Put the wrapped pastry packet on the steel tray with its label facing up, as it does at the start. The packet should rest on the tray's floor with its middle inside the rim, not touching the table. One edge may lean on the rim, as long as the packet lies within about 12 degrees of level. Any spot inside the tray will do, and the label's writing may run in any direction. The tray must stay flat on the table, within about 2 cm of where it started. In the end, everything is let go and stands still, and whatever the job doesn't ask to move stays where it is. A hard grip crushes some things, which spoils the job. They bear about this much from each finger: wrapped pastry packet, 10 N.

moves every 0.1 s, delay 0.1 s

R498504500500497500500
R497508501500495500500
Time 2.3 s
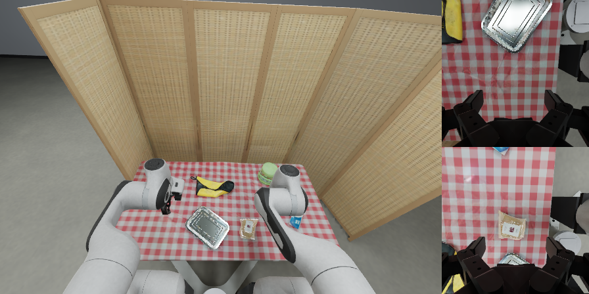C546 R570707342502600498501498400085e567621225 L445705348500600501498501400085e442622228

R493518501500488500500
R489527502500482500500
R484542502500475500500
R481553502499470501500
R480562502499465501500
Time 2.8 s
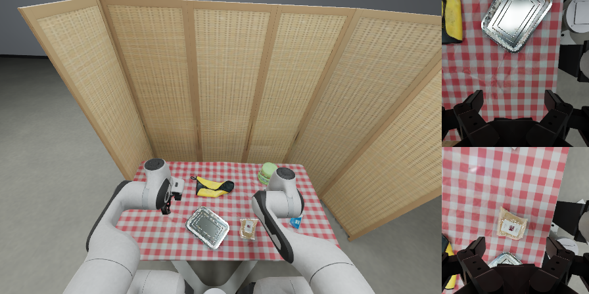C546 R566713343502600499519499402085e569620227 L445705348500600501498501400085e442622228

R480567502499461500500
R481569502499459500500
R482570501499457500500
R484571501498457500500
R487571501498458500500
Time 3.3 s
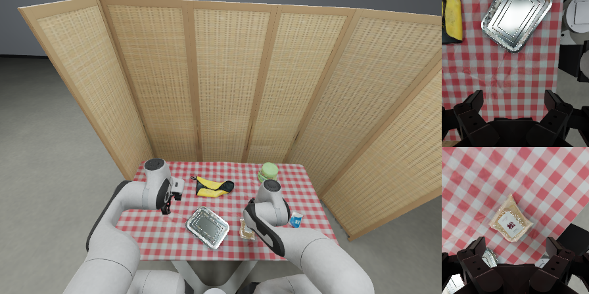C546 R559735344501600501562500422085e572616240 L445705348500600501498501400085e442622228

R490567501498460500500
R493563501498462500500
R496554500498466500500
R498546500498470500500
R500535500499477500500
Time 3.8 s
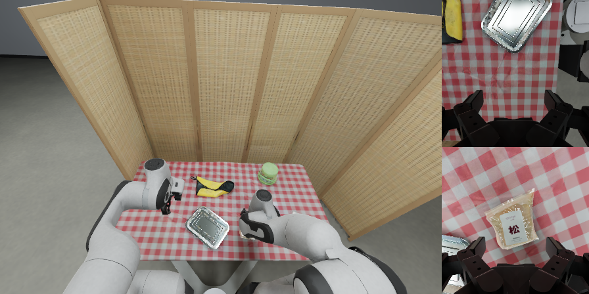C546 R555756344500600501591500458085e571613260 L445705348500600501498501400085e442622228

R500527500499483500500
R500517500499489500500
R500511500499494500500
R499507501500496500500
R499505501
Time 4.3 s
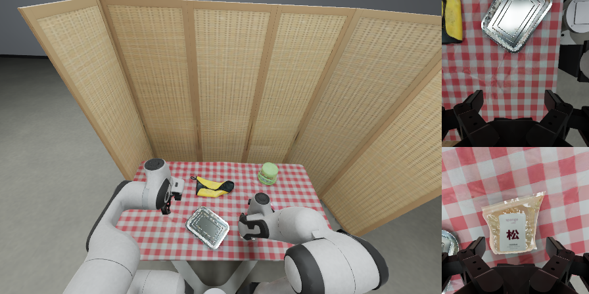C546 R555763344500600500597500474085e569614270 L445705348500600501498501400085e442622228

R499505501
R500505500
R500505500
R500504500
R500502500
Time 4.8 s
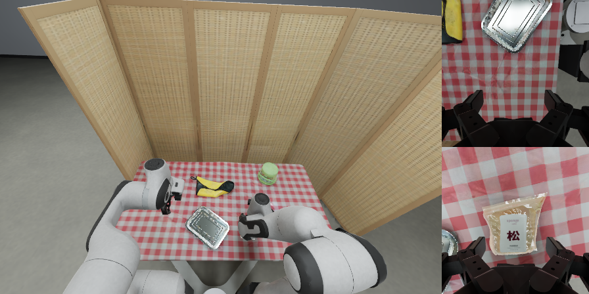C546 R555763344500600500597500476085e568614271 L445705348500600501498501400085e442622228

hold
hold
hold
hold
hold
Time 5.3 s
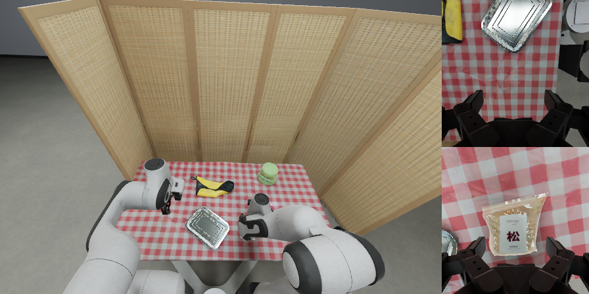C546 R555764344500600500597500477085e568614272 L445705348500600501498501400085e442622228

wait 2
R500504502
R499509504
R499518505
R499527505
R499533503
R500536502
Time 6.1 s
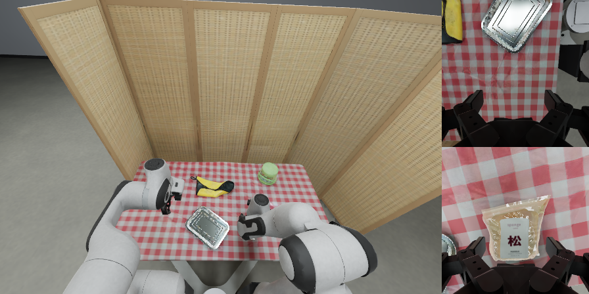C546 R554767345500600501597500476085e566615276 L445705348500600501498501400085e442622228

R500532502
R499527502
R498518503
R497511503
R497506503
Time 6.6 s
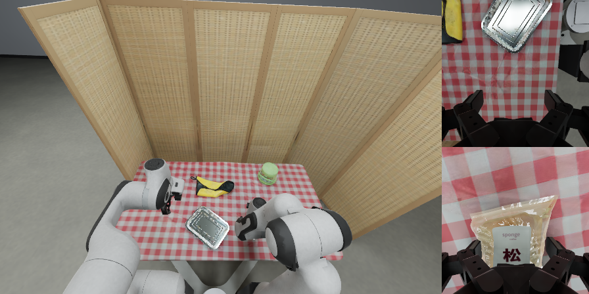C546 R555777345501600500597499476085e562619288 L445705348500600501498501400085e442622228

R498503502
R498502501500501501489
R498501501500501501489
R499500501500500500492
R500499500
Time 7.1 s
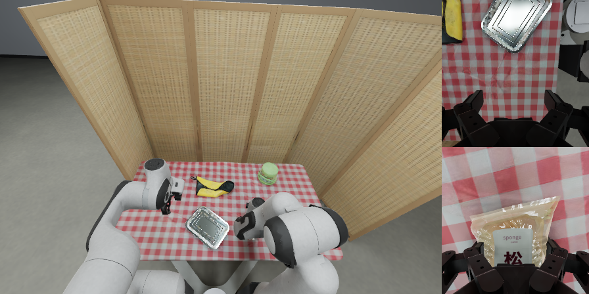C546 R554778346500600500597500476074e561619289 L445705348500600501498501400085e442622228

R500488499
R500477500
R492464499
R484452499
R470459498
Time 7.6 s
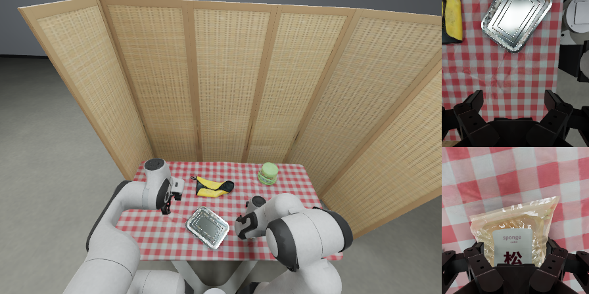C546 R554774347501600499598499478074e562618286 L445705348500600501498501400085e442622228

R460471496
R468483494
R480493492
R493496493498503499500
R500496495499503499500
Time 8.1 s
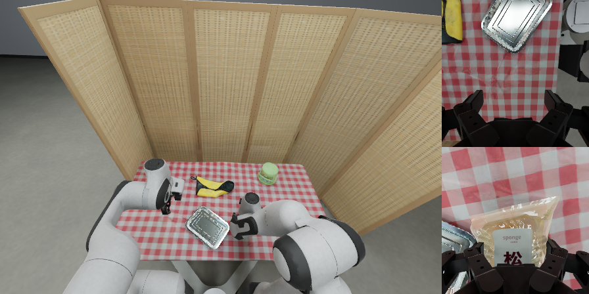C546 R543766347499600501598501478074e563616278 L445705348500600501498501400085e442622228

R501496496499503499500
R501496496499503499500
R501496497
R501496498
R500496499
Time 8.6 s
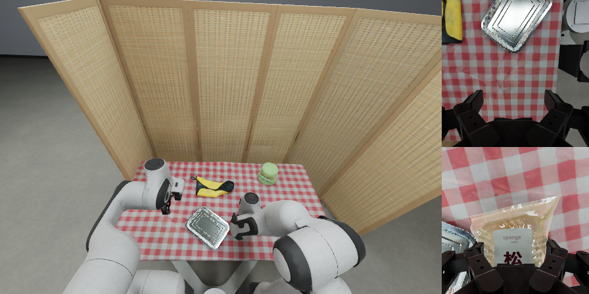C546 R543766346500600500597500476074e563615277 L445705348500600501498501400085e442622228

R500497499
hold
hold
hold
R501502498
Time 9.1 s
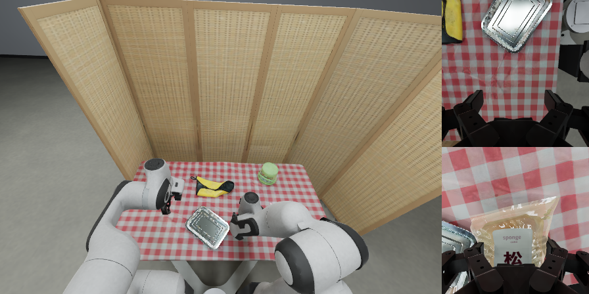C546 R543765346500600500597500475074e564615276 L445705348500600501498501400085e442622228

R500502498
R500501498
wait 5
R492499501
R484498502
R463495503
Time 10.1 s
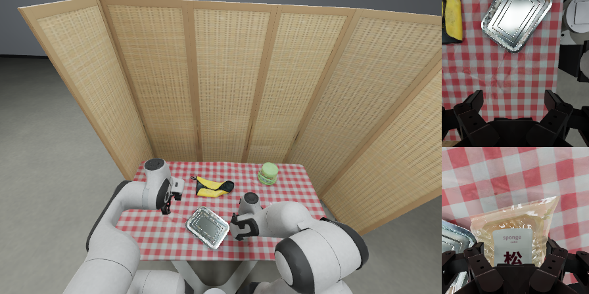C546 R543765346500600499597499476074e564615276 L445705348500600501498501400085e442622228

R445492505
R424490506
R411490507
R405497508
R404505509
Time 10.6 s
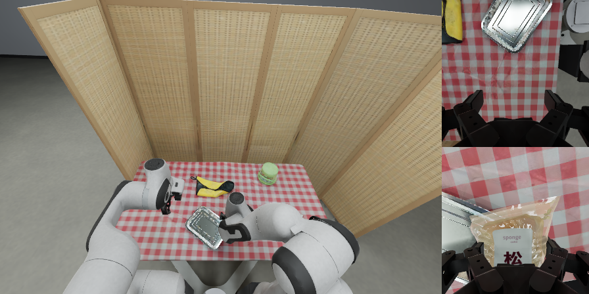C546 R521761345500600502597501477074e560616276 L445705348500600501498501400085e442622228

R416521509497501500500
R427535510496501499500
R448546509496502499500
R464551510497502499500
R477546510
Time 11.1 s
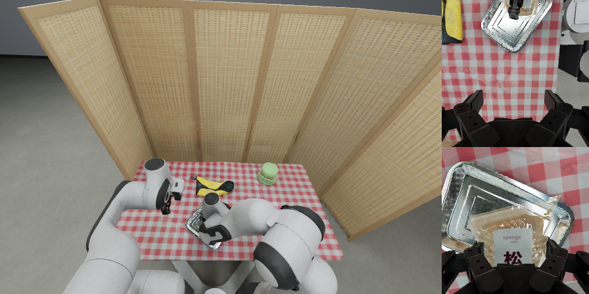C546 R495765345500600501597500477074e549620284 L445705348500600501498501400085e442622228

R485538509
R489526508
R490516508
R491509507
R492506507
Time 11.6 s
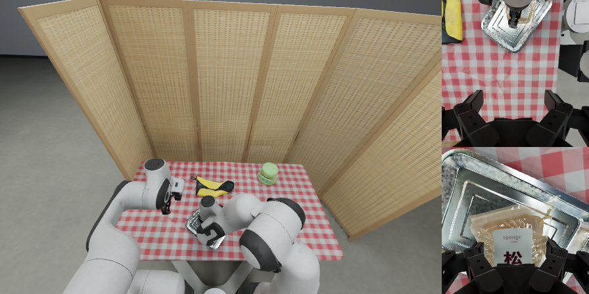C546 R492775346501600499597499477074e542625292 L445705348500600501498501400085e442622228

R493506506
R494506505
R494507505
R496506503
R497504502
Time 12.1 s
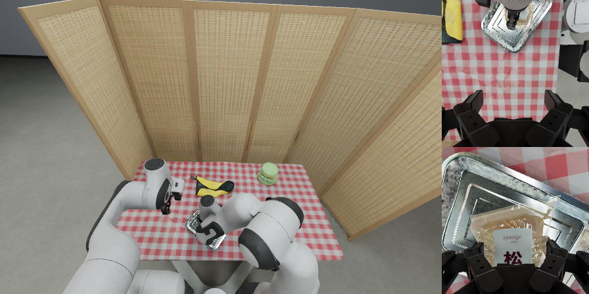C546 R490776347500600500597500476074e541626293 L445705348500600501498501400085e442622228

R498502500
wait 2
R500498499
R501498499
R501498499
R501498500
R502498500
R502498500
R502498500
R502498500
R501498499
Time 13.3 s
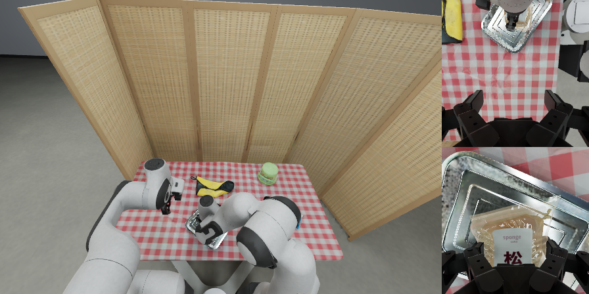C546 R490777347500600500597500476074e540627295 L445705348500600501498501400085e442622228

R501498499
R501498499
R501499499
R501499499
R502500498
R502500498
R502500498500500499511
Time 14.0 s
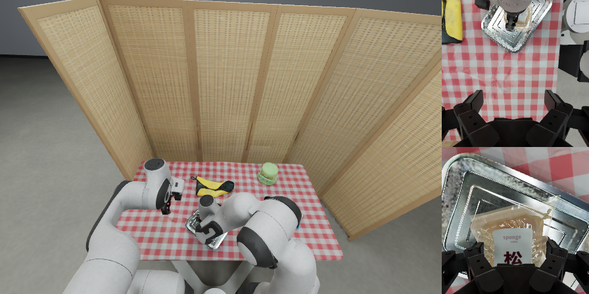C546 R489777348500600500597500476074e540627294 L445705348500600501498501400085e442622228

R501499499500500499511
R501496499500500500508
R501494499
R501482499
R501471499
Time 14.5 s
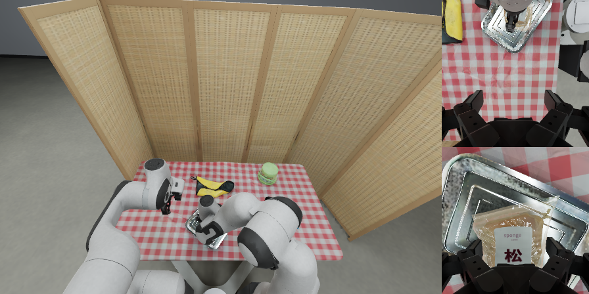C546 R490775348500600500597500476085e542626293 L445705348500600501498501400085e442622228

R501454498
R501441498
R501438497
R501441495
R501461494
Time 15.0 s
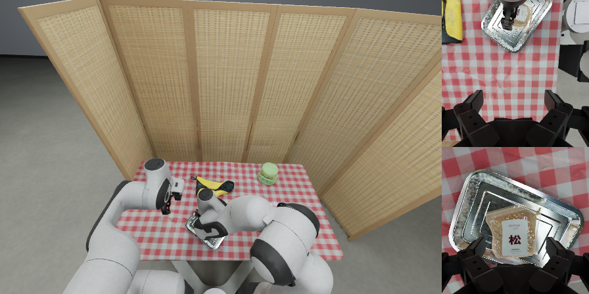C546 R490759349501600501597500475085e548620284 L445705348500600501498501400085e442622228

R501480494
R501495494497498501500
R500503495497498500500
R499504497497499500500
R497502499
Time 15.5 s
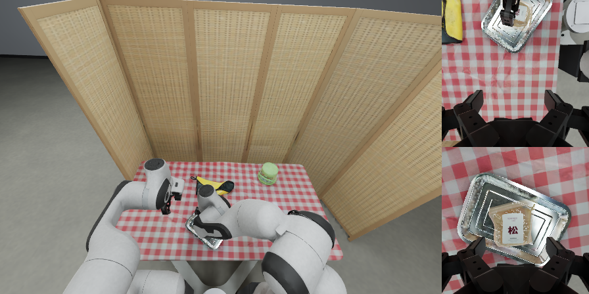C546 R491751347501600501597500475085e553617278 L445705348500600501498501400085e442622228

R496501501
R497501502
R497501503
R497501503
R497500503
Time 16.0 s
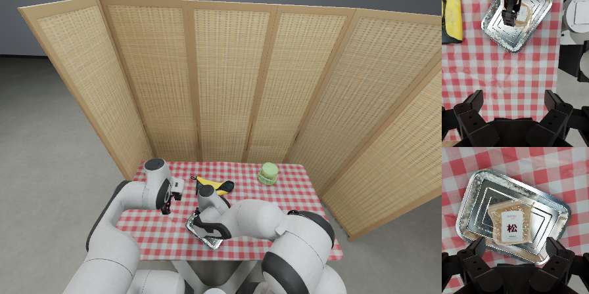C546 R490751347500600500597499476085e553617278 L445705348500600501498501400085e442622228

R498500503
R499500502
hold
hold
hold
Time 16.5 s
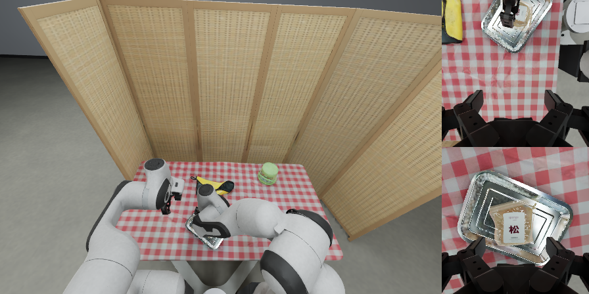C546 R490752347500600499597499476085e552617279 L445705348500600501498501400085e442622228

hold
hold
hold
hold
hold
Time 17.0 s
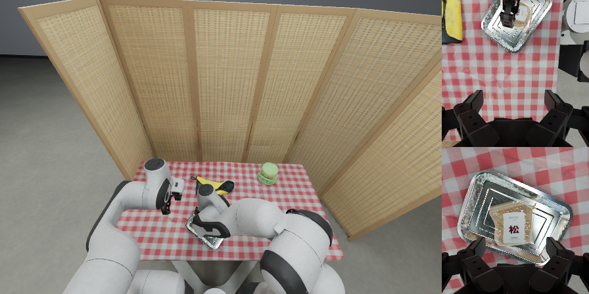C546 R490752347500600499597499476085e552617279 L445705348500600501498501400085e442622228

hold
hold
hold
hold
hold
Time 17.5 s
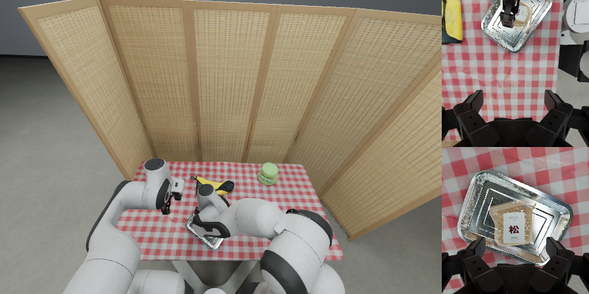C546 R490752347500600499597499476085e552617279 L445705348500600501498501400085e442622228

done
